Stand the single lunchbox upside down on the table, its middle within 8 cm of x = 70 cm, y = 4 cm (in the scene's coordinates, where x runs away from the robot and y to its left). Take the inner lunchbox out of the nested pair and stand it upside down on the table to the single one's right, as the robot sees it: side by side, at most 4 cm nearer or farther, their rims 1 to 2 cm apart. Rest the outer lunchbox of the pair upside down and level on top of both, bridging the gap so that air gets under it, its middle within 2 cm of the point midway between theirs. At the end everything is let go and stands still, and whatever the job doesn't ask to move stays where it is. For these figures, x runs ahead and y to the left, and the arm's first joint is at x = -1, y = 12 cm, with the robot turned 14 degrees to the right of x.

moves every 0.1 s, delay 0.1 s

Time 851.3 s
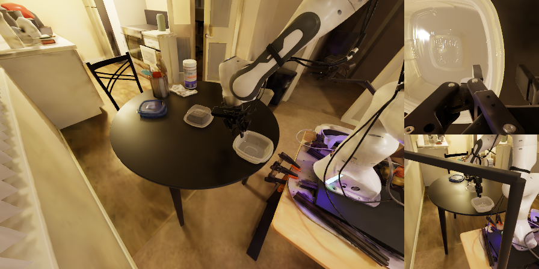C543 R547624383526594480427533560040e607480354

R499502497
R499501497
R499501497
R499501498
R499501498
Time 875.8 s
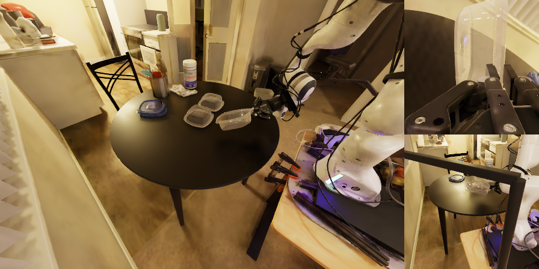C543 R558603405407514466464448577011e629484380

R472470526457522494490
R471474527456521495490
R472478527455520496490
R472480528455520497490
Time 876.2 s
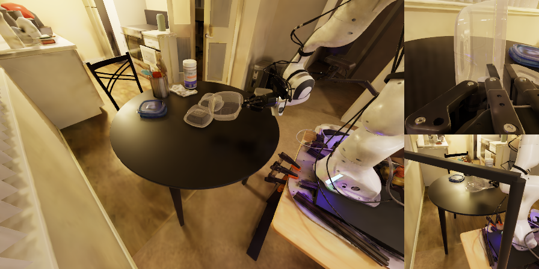C543 R550597417401508485484489598011e628483378

R472483529455519499490
R471484530455518501490
R471487532455518504490
R470490534454517505490
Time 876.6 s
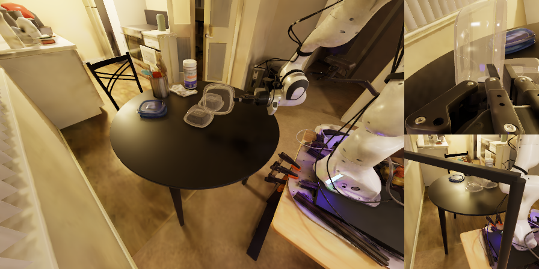C543 R541596428400506504506534594011e625483377

R470495534454516508490
R469500535454516509490
R469508535454516511490
R468514535454516513490
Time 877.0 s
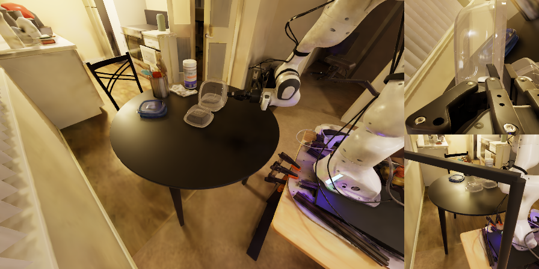C543 R534595439403505522519573566011e622484377

R470520533456515514490
R471524531457514516490
R476527526462512515490
R480529522467511514490
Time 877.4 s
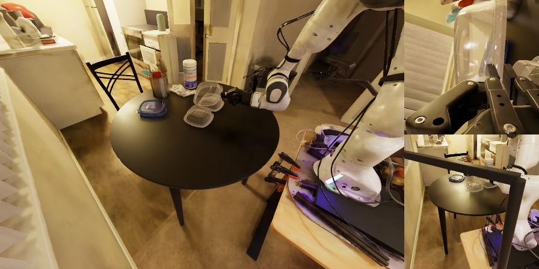C543 R527602448407506536515596525011e618489383

R485524515477508511490
R489517511484505508490
R492506507490502506490
R494496506494501505490
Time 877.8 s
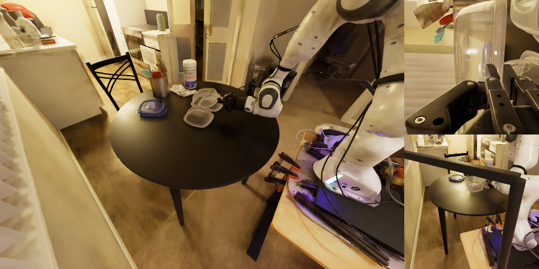C543 R524612452410507543509600502011e614496389

R495490505496501504490
R496488504497501504490
R496488503497500504490
R496488503497500504490
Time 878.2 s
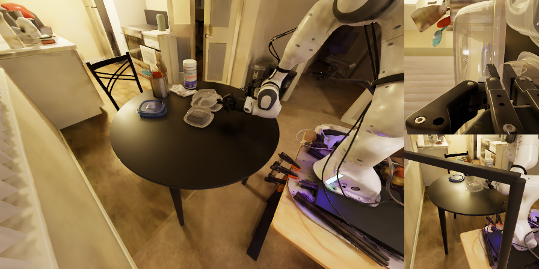C543 R523613452410507543508600500011e614497391

R496489502498500503490
R498492501
R499495499
R500497498
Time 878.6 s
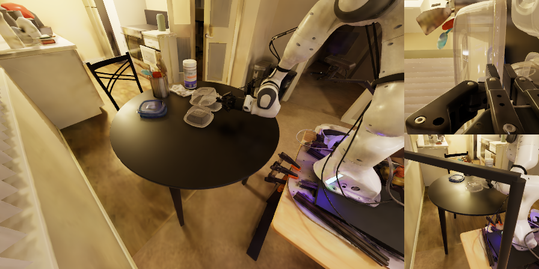C543 R522611453410505544505600498011e615497391

R501497498
R501497498
R501498498
R501499498
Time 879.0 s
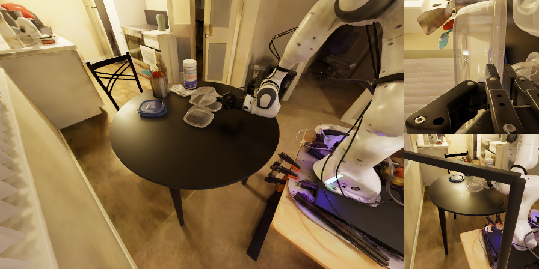C543 R522611454410505544504600498011e615497391

R501500498
R501500497
R501500497
R501500497
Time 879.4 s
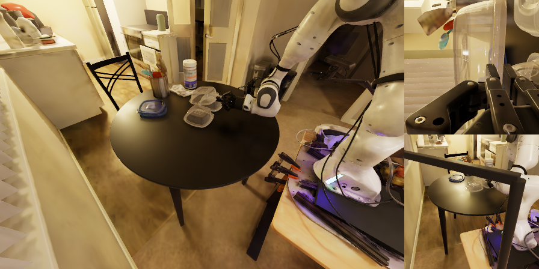C543 R522610454410505544505600498011e615497391

R502504496
R503507496
R504510496
R505513497
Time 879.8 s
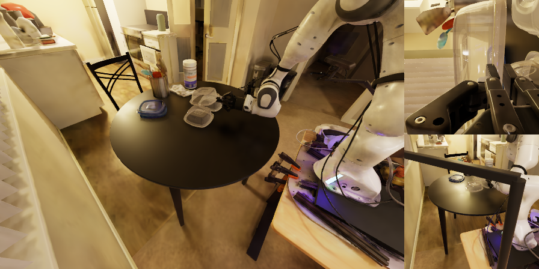C543 R523611453410506544505600497011e615497391

R505514499
R504514500
R502512501502499501519
R500510502502499501519
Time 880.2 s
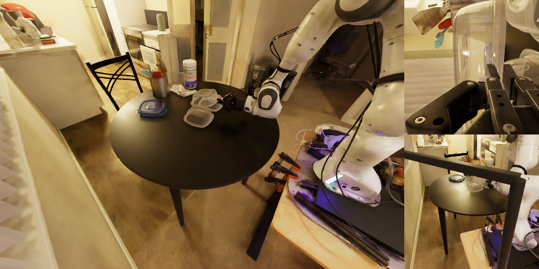C543 R524613452410507544506600496011e615497391

R498508502502499501537
R497508503502499501526
R496507503503499501536e501512512
R495507504503499501526e501512512
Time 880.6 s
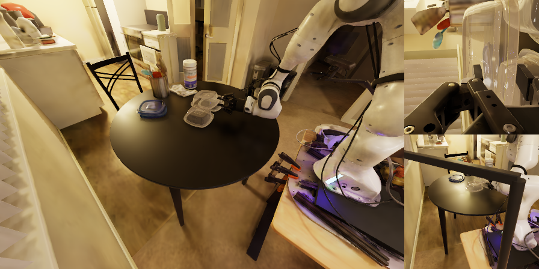C543 R524614452410507544506600496044e615497391

R495508504503499501540
R495508504503499501529
R499509503503499501522
R502509501503499501510
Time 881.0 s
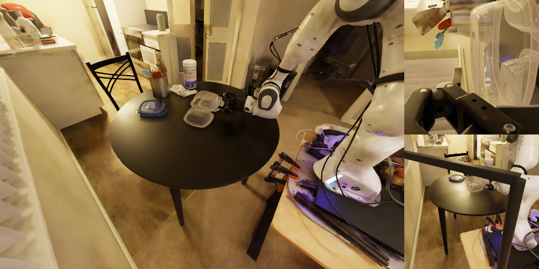C543 R524613452410507544506600495082e616497391

R511508497503499501500
R520506492503499501500
R529500487503499501500
R536493483503499501500
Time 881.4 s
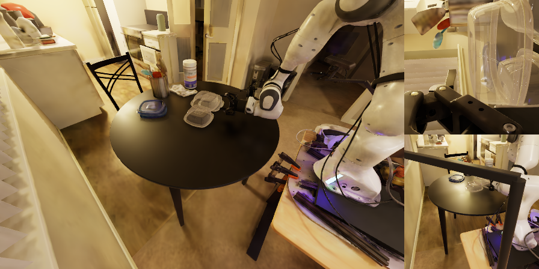C543 R527614451410507544506600495087e617497391

R536481483503499501500
R534471483504499500500
R525469487504499500500
R517471489503499500500
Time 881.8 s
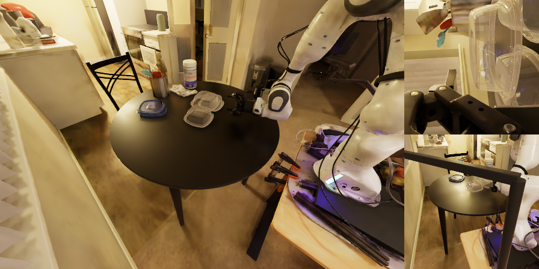C543 R536612447410507544505600495087e621493389

R509479492502499501500
R505488495
R502495497
hold
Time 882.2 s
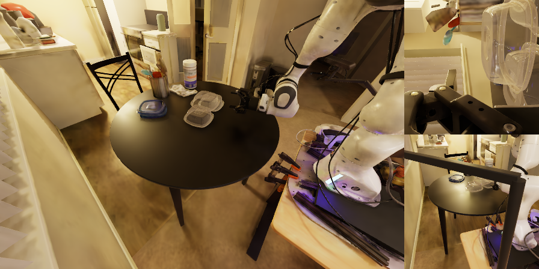C543 R539606445410507544506600497087e624488384

hold
hold
hold
hold
hold
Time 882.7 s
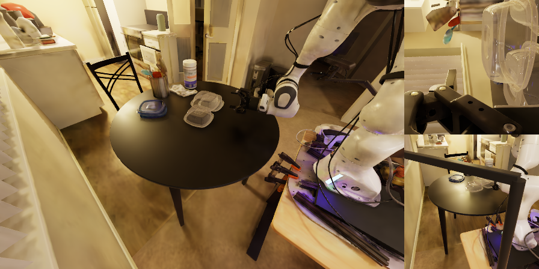C543 R539605444410506544506600497087e624488384

hold
hold
hold
hold
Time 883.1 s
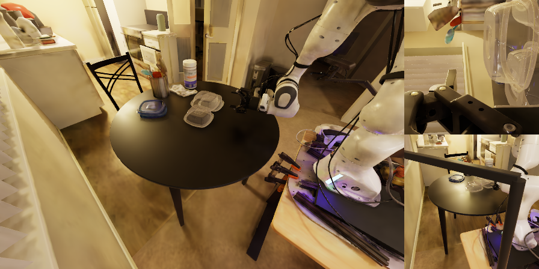C543 R540605445410506543505600497087e624488384

R500502500
R500502500
R500502501
R500502501
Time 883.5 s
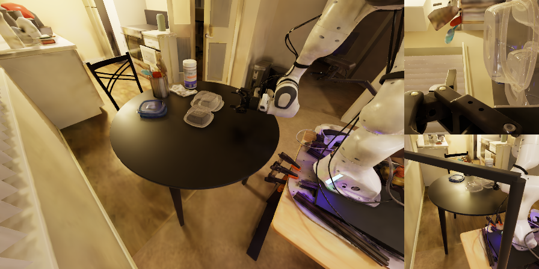C543 R540605445410506543505600497087e624488384

done
